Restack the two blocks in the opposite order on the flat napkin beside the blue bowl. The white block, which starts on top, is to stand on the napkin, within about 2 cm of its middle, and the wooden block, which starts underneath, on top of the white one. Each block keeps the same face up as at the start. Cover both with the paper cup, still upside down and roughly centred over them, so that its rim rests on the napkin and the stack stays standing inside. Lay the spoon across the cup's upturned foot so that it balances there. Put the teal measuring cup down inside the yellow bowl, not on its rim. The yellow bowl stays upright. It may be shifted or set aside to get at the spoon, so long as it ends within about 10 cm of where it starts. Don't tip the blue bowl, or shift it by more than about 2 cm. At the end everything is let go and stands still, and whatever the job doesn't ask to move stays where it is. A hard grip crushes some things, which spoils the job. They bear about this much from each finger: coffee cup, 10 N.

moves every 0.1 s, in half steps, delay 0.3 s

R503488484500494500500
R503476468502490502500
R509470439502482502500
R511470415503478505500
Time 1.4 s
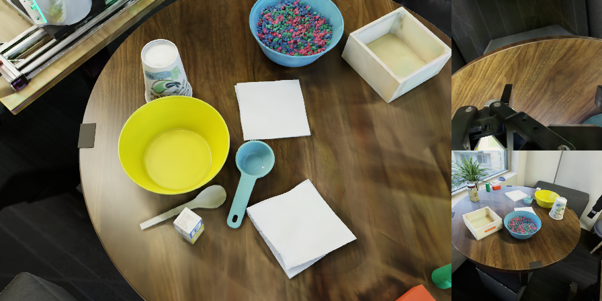C563 R464618404513599493580494560088e364541484

R511474402503476507500
R514480397505474509464
R514484393505474509464
R516486393504472511467
R513488415503478509478
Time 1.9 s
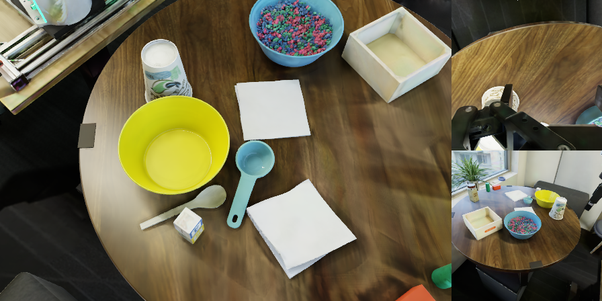C563 R466614393514599494573494568086e368537479

R512488417503478509488
R511486413503476509500
R510482404503474509500
R510484420503478509500
R512486417503478509500
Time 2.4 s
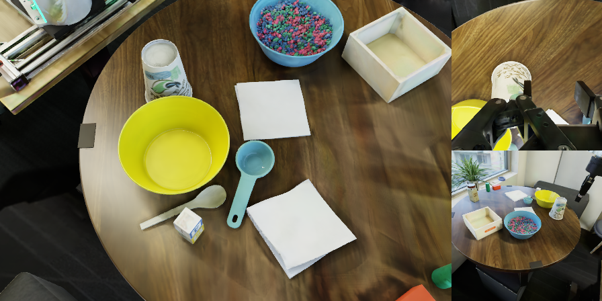C563 R468613377512599496563495577051e379532467

R513486413503476509500
R515484403501474508500
R512486421501478508500
R512488417503478509500
R515486413503476509500
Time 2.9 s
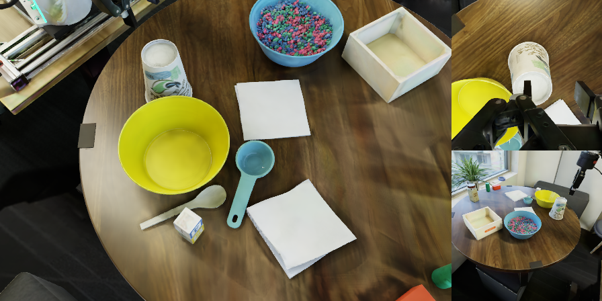C563 R470612362510600498553497585051e388531456

R517484403503474507500
R514486419503480505500
R516496418503480505500
R519504414503476505500
R518510406503474505500
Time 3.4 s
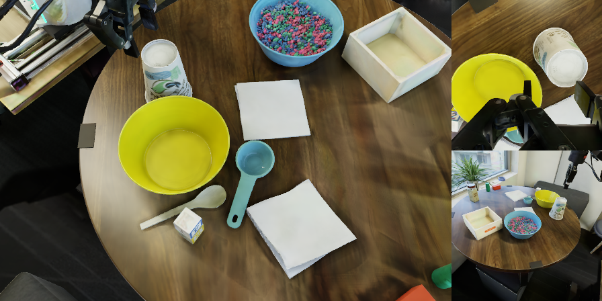C563 R471610347506600499541499591051e398531446

R515508423503480505500
R512528431503480505500
R512546439504478503500
R510556443502476502500
R508544451502482500500
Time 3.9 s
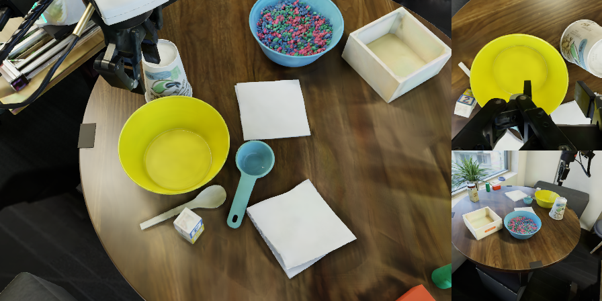C563 R473613333503600499529500596051e408535436

R509542461500484500500
R509536469498486498500
R510532475496488497500
R507528481496490497500
R507526485499490496500
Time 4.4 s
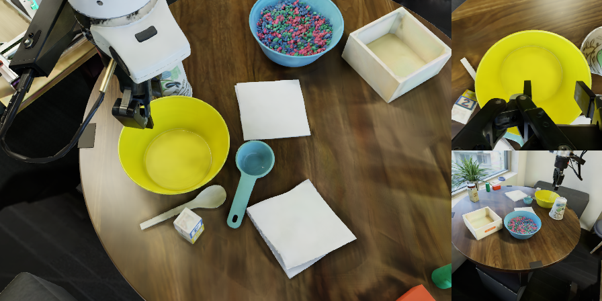C563 R474623327499600501517499598051e415538429

R504516489499494496500
R504514490499496496500
R503514492497498495500
R503516492497498495500
R503518494499498496500
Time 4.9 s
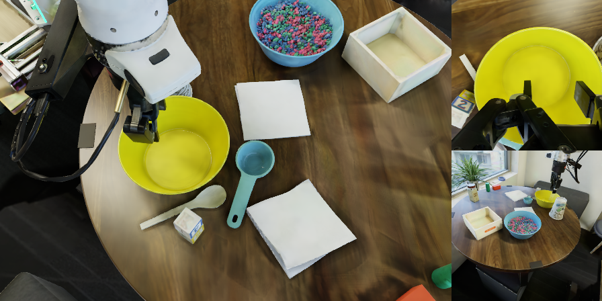C563 R474629325498600501512499599051e417540426

R503518496
R503512494499498494500
R503506494497498493500
R503502494497498493500
R503500496499498494500
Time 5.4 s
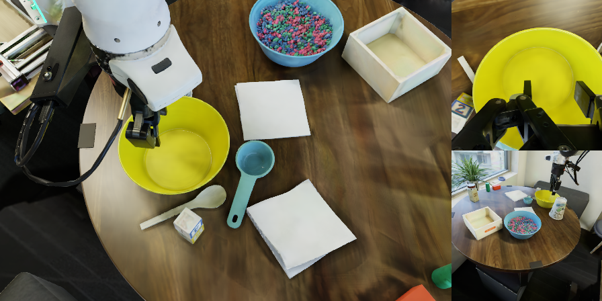C563 R474632325498600501512499599051e418540426

hold
R503498496
hold
hold
hold
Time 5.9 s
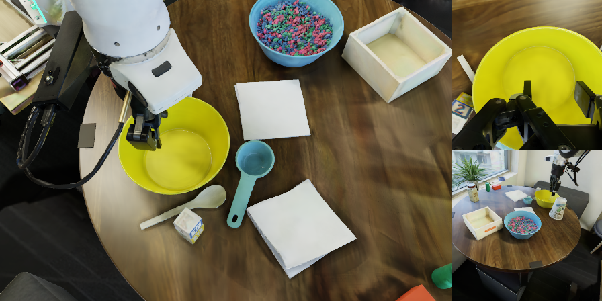C563 R475633324499600501512499599051e418541426

R501498504
R499498504
R499496504
R497496504
R498496502
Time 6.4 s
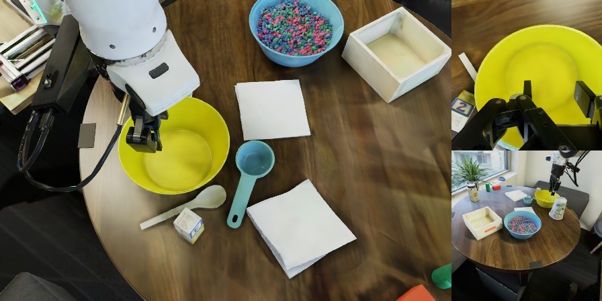C563 R475633323500600501511499599051e417541425

hold
hold
hold
hold
hold
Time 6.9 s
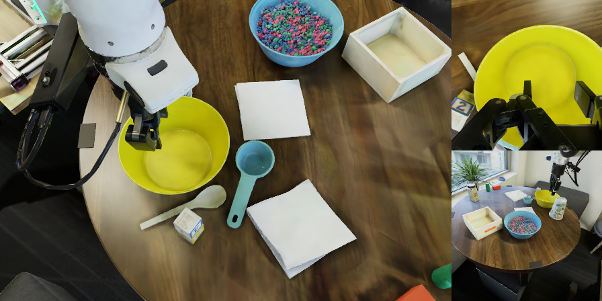C563 R475632324501600500511500599051e417540426

R496518499
R490534496
R483550495500498502500
R477560494
R465556494
R454548494498498500500
R444530494
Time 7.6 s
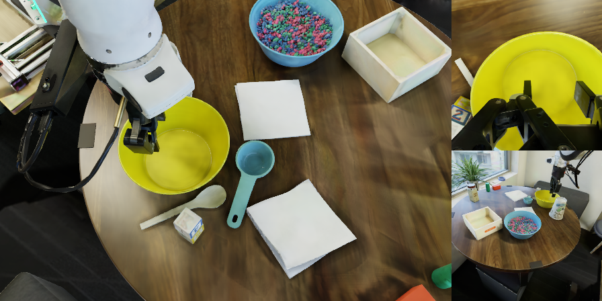C563 R473636324500600501511499599051e417540426

R435516499
R430502504
R428494508
R427492510
R427494510
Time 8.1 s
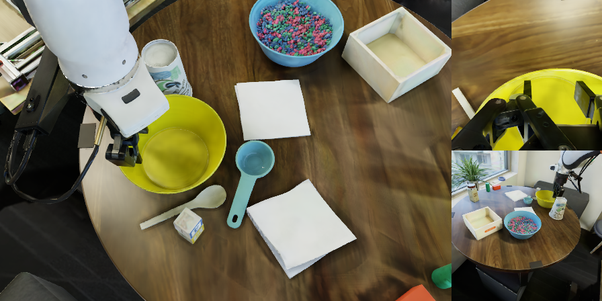C563 R464644323500600501510499599051e415540426

R427496510
R430498508
R438498506
R447498503
R465498500
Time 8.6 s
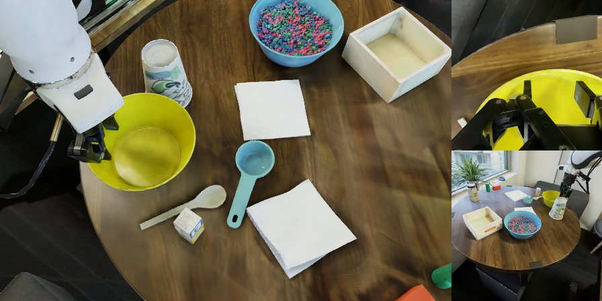C563 R452644325502600501511499599051e409537429

R478498498
R487476496
R489456494
R503424484499502504500
R517396474499508504500
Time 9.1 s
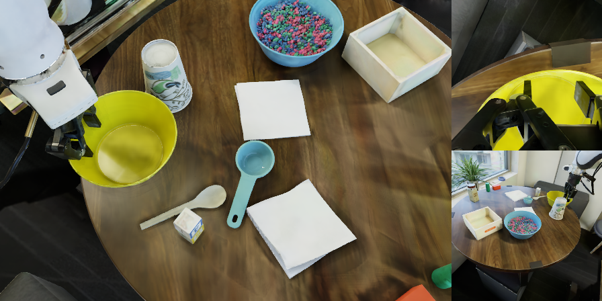C563 R445644326502600501511499599051e406535431

R538402458501516504500
R556422447502522502500
R567448439502526502500
R556478449503522505500
R559496443505522505500
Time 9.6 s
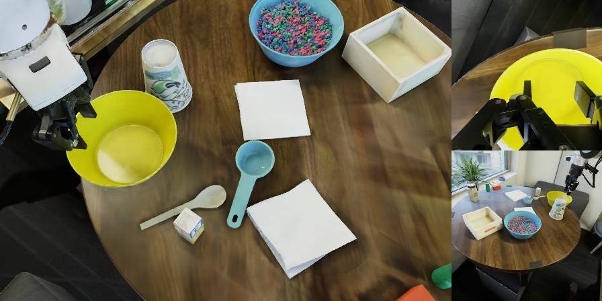C563 R448630323504600498513501599051e405535433

R566506436506526503500
R577504428506528503500
R563504442506522503500
R565504438504522503500
R570504437504524503500
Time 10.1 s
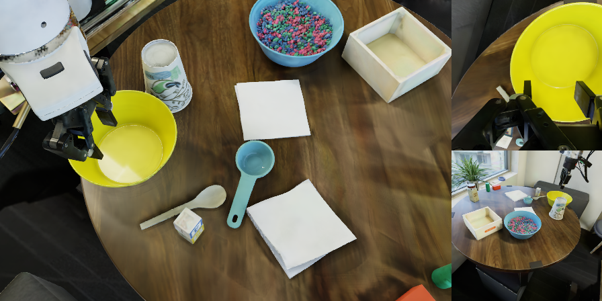C563 R458625315506600497526501597051e410538427

R577504430504528503500
R562504444504522503500
R567512441504522503500
R569518439504524503500
R572520437504526503500
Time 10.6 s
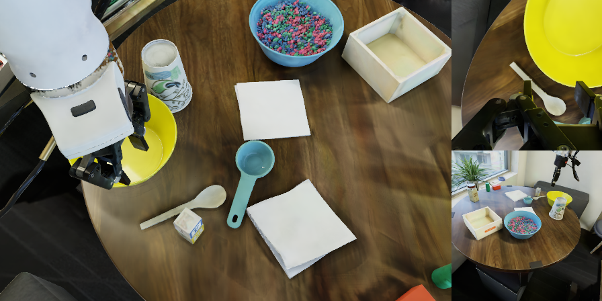C563 R470625305508600496538500592051e418545418

R557518449503520505500
R548526456501518504500
R541530462502516502500
R536530468504516503500
R531528471504514503500
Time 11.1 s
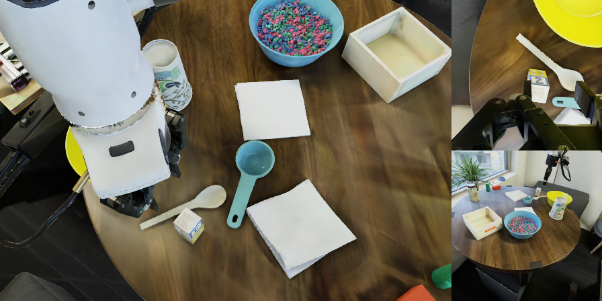C563 R480627297508600495549500587051e425554409

R528524476504512503500
R523524484504510503500
R518524489504508503500
R515524493504508503500
R513524494502508502500
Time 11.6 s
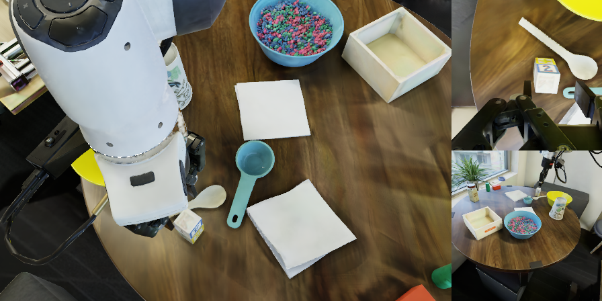C563 R485632292509599494555500584051e428560405

R513522494502506502500
R513518494
R513514494
R514510492
R514510492
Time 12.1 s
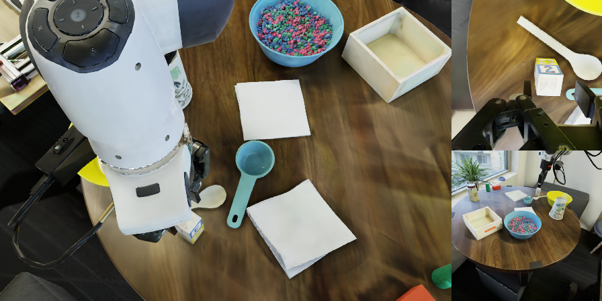C563 R485635292508600495556499583051e429562404

R514508492
R514508492
R511508494
R509506495
R505504497
hold
